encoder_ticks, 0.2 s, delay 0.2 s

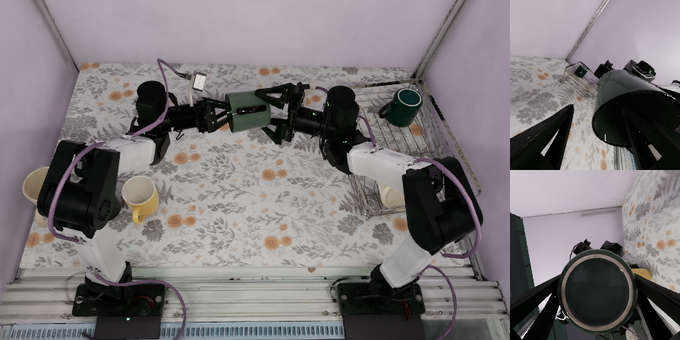R joints 24 94 53 37 -46 92, 371 -13 268, 35 93 -5, -9 -2 -100, 86. L joints -15 102 54 46 61 -41, 386 53 246, 25 -97 -2, -71 -20 67, 71. Camera -187 37 939, 51 -5 -86, -1 -100 4
2323,3122,2655,2472,1529,3090,86,1880,3203,2661,2569,2743,1586,71

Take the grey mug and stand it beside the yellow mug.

2325,3115,2668,2475,1525,3090,45,1880,3202,2675,2568,2743,1602,72
